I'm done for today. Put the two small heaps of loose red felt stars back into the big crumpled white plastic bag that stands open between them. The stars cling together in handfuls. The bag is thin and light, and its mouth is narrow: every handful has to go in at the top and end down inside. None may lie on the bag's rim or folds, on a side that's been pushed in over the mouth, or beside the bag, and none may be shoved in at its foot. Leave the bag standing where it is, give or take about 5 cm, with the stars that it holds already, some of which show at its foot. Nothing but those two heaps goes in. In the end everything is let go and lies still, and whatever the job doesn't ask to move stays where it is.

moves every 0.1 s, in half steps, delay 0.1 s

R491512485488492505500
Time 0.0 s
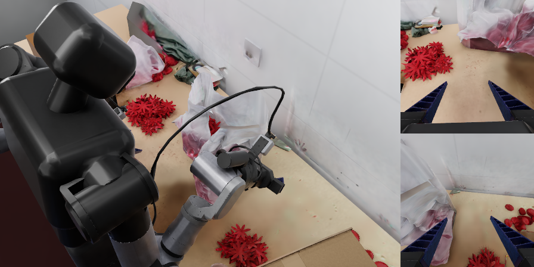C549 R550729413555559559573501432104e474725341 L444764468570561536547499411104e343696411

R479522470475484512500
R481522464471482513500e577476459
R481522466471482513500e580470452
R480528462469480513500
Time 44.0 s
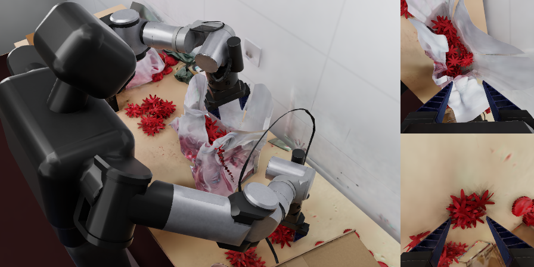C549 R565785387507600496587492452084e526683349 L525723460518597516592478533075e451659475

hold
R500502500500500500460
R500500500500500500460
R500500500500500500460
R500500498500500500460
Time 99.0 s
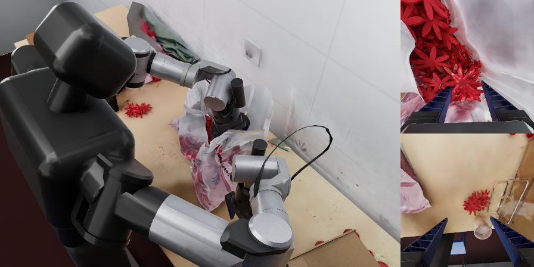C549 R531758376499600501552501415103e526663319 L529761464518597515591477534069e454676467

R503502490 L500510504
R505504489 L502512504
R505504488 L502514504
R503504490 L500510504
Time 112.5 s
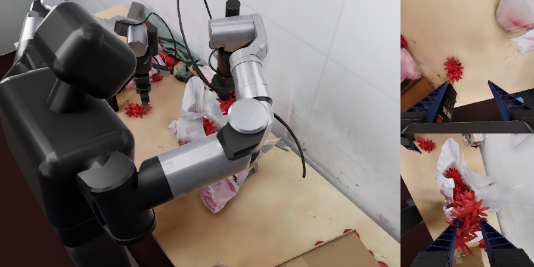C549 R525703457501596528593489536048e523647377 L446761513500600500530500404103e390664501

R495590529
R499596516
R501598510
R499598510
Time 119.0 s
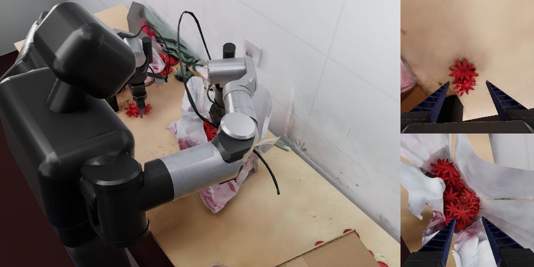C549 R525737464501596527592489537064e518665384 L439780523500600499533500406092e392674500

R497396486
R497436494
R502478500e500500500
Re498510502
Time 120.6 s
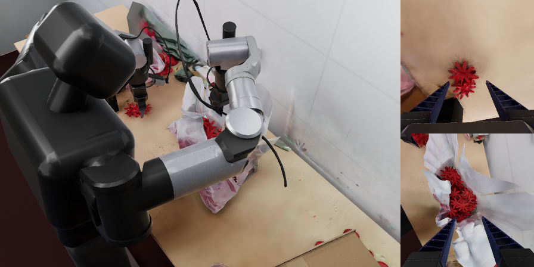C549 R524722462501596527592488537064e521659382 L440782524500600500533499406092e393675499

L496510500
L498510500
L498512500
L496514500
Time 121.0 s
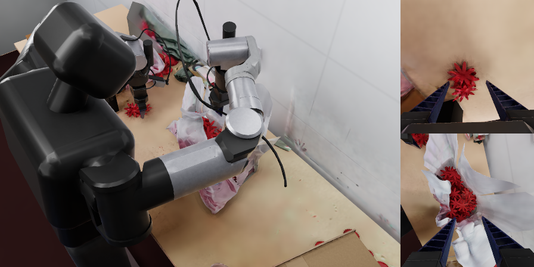C549 R524722462501596527592488537064e521659382 L440783523500600500533499406092e394677499

L496510500
L496510500
L496510500
L496510500
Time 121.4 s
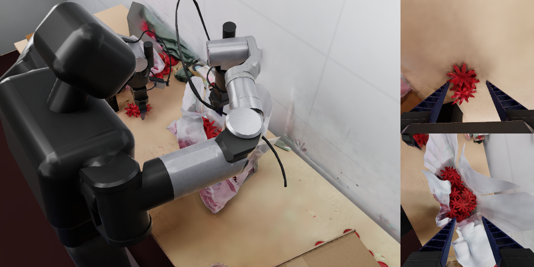C549 R524722462501596527592488537064e521659382 L440785524500600500533499406092e395678499

L496510500
L496508500500500502460
L496504500500500502460
L496502498498500502460
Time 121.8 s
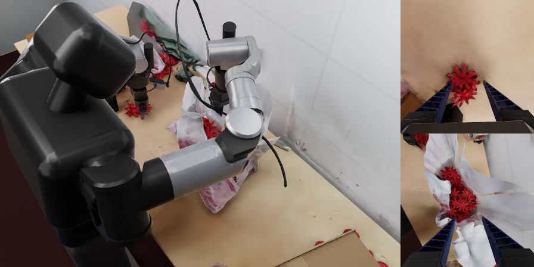C549 R524722462501596527592488537064e521659382 L440786524500600500533500406069e395679498

L496502498498500500460
L496502498500498500460
L496502498500498500460
L496502498500500502460
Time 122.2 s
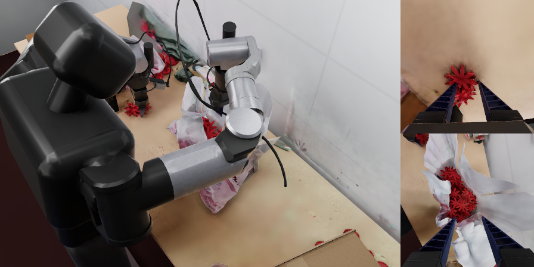C549 R524722462501596527592488537064e521659382 L440786524500600500533499406054e395679498

L496502498
hold
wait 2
L498480498
L498456498
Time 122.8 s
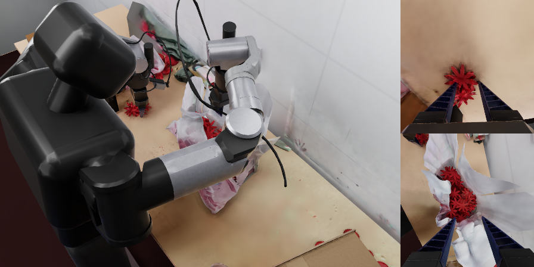C549 R524722462501596527592488537064e521659382 L439786523499600499533500406054e395678499

L504442504
L510442501
L508464499
L508486501
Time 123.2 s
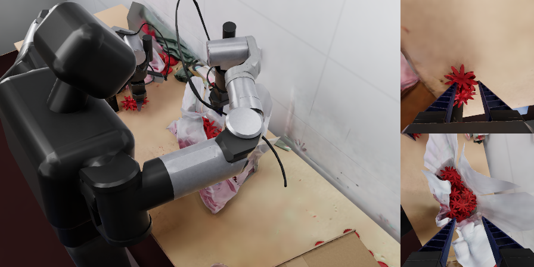C549 R524722462501596527592488537064e521659382 L439777523499600499534500406054e392672500

L504496500
L504496502
L504496502
L504498502
L504498502
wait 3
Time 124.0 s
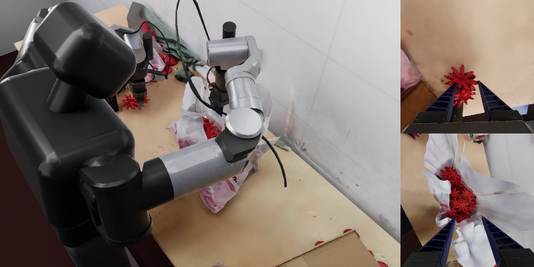C549 R524722462501596527592488537064e521658381 L439775523499600500533500406054e391671500

hold
R501454490 L500462500
R500408482 L500422500
R514406455502500500540 L506404501
R521436424502498500540 L507408493
R533472399500500500526 L518406482500494498490
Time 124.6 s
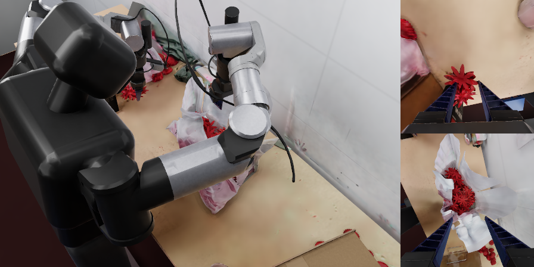C549 R526707455501596527592488538088e523652376 L439761523499600500534500406054e388663501

R530492395500500500506 L528404475500484496490
R532500389 L546404458499472494490
R530498389 L557406447499462492490
R532498389 L567410438499460490490e512488501
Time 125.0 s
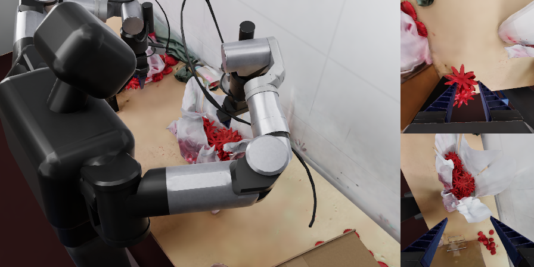C549 R533704433501596528592488537103e530651355 L446741517502600499551498414054e387655501

R532498391e500480388 L565412440501460492490e520492502
R532498391e490476388 L568414435501462492490
R534500388 L568410435499462492490
R532500391 L567412438499460492490
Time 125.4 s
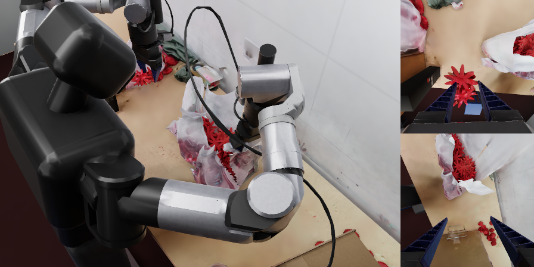C549 R540703411501596528592488538103e530648333 L459723504508600501575495434054e392652501

R532498391 L567412440501460492490
R518500434 L576424435501460492490
R504502480 L584436432501458490490
L592458433501458492490
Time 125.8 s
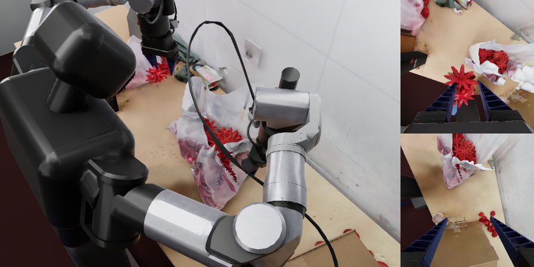C549 R545703394501596527592488537103e525644317 L474706491513599504592490462054e405649500

L598474435501458492490
L602486432499458492490e597476463
L602490432499460494490e596470453
L602492434501458494490
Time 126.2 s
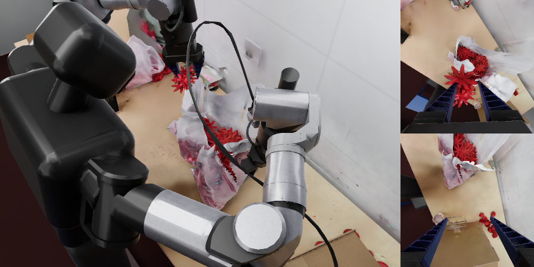C549 R545703394501596527592488537103e525644317 L495701477517598508598484494054e424646494

L603492436501458492490
L597502441501458492490
L591514445501456494490
L567544464500472496490
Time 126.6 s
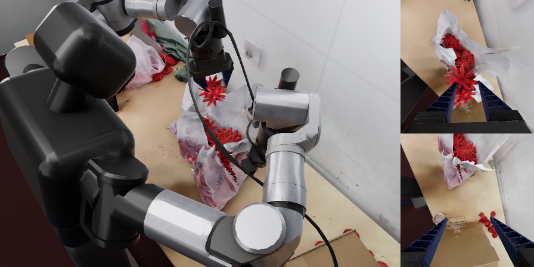C549 R545703394501596527592488537103e525644317 L516701463519597514594478525054e443644482

L549568481500488498490
L524590502e517536488
L511596505e508540497
L503596514
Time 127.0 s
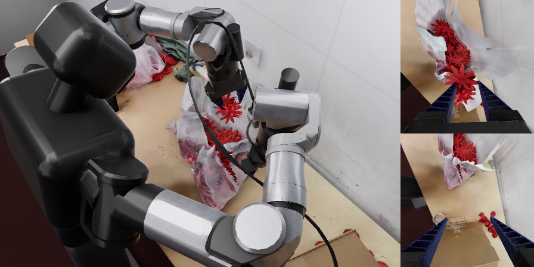C549 R545703394501596527592488537103e525644317 L525714460519597516591476533053e451650474

L505598508
L505598508
L503598510
L503596510
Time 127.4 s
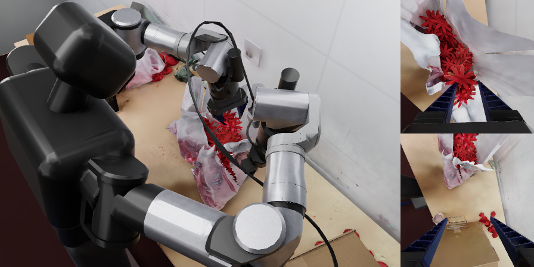C549 R545703394501596527592488537103e525644317 L527734461519597516591476533053e452659474

L503596510
L505596510e504564478
L505598510e505566471
L500560502
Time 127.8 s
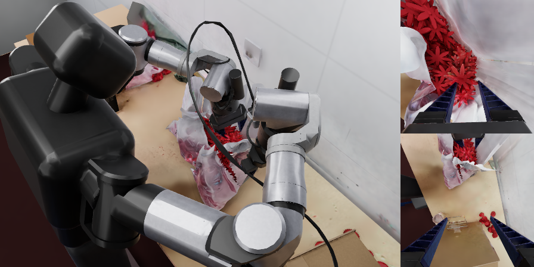C549 R545703394501596527592488537103e525644317 L529753463519597516591476533053e453669471

L496520504
L498500504
hold
hold
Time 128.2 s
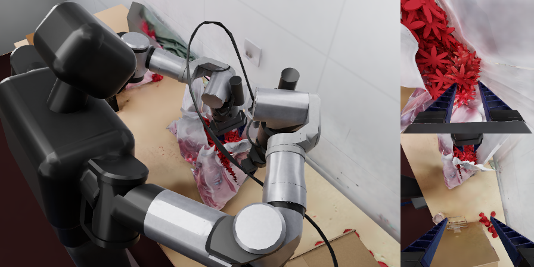C549 R545703394501596527592488537103e525644317 L528757463518597516591477534053e453673469

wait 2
L500506500
L502510502
L502512502
L500510502
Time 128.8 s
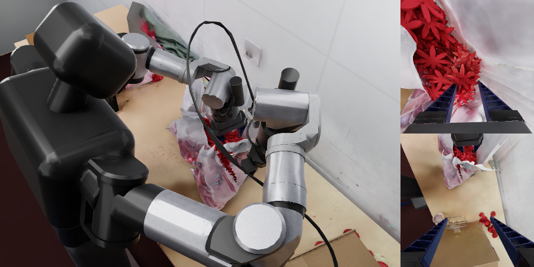C549 R545703394501596527592488537103e525644317 L529758463519597516591477534053e453674469

L500512504
L502512504
L502512504
L502510504
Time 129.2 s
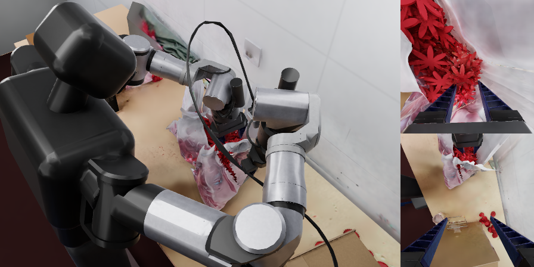C549 R545703394501596527592488537103e525644317 L529760464519597516591477534053e453675468

L502512504
L502512504
L502514504
L502512502
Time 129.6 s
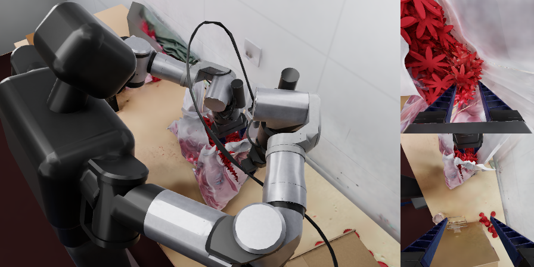C549 R545703394501596527592488537103e525644317 L530762464519597516591477534053e454676466

L500512502
L500500500
L500500500
L500498500
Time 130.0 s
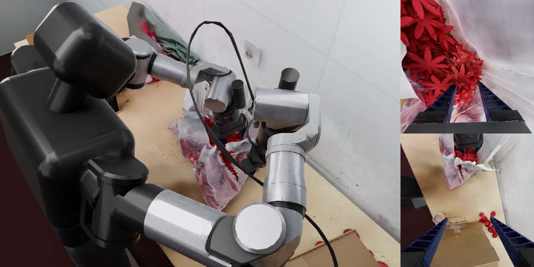C549 R545703394501596527592488537103e525644317 L530763465518597516591477534053e454676466

L500498500
L498496498
hold
hold
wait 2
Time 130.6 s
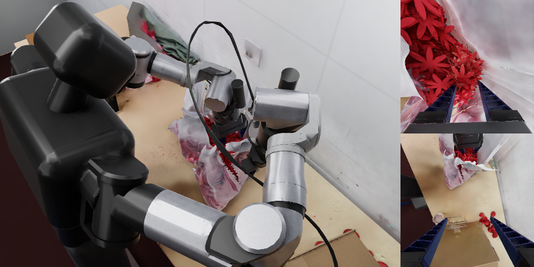C549 R545703394501596527592488537103e525644317 L530762464518597516591477534053e454676466

L500500502500500500516
L500500502500500500516
L500500502500500500514
hold
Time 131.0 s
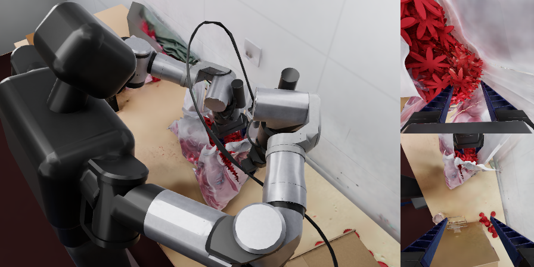C549 R545703394501596527592488537103e525644317 L530762464518597516591477533067e454676466

hold
hold
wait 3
L498480498
L496460496
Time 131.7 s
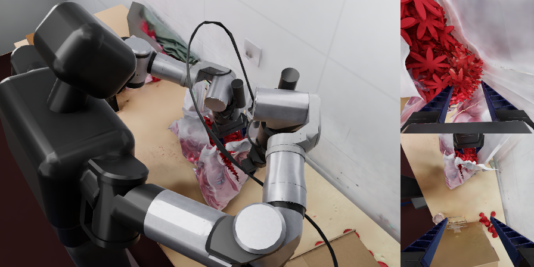C549 R545703394501596527592488537103e525644317 L529762465518597516591477534068e454675467

L497442490
L495436484
L493420485
L493408485
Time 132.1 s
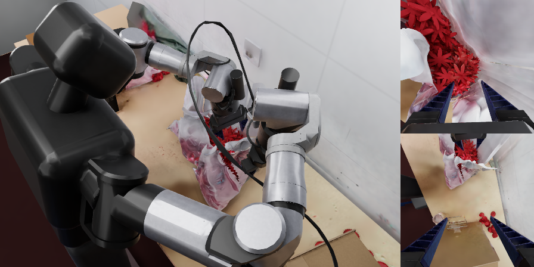C549 R545703394501596527592488537103e525644317 L528750464518597516591477534068e453669471

L494402482
L492404483
L491404485e495466509
L491404485e497466506
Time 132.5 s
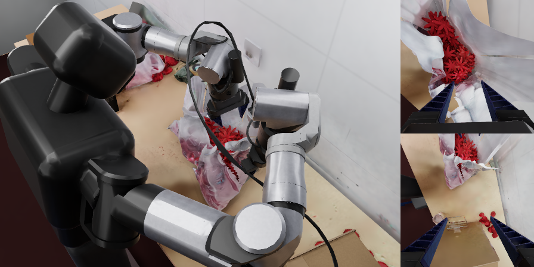C549 R545703394501596527592488537103e525644317 L526731462518597516591478534068e451661474

L497442486
L501480492
L498502496
L498500496
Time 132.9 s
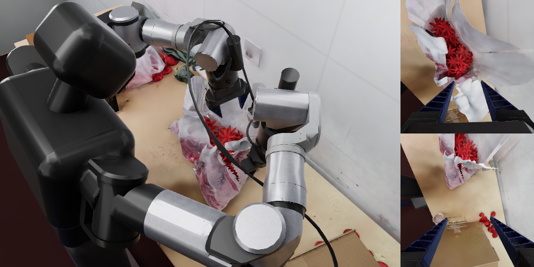C549 R545703394501596527592488537103e525644317 L525721461519597516591477534068e451657475

hold
hold
hold
L492448497
L485396493
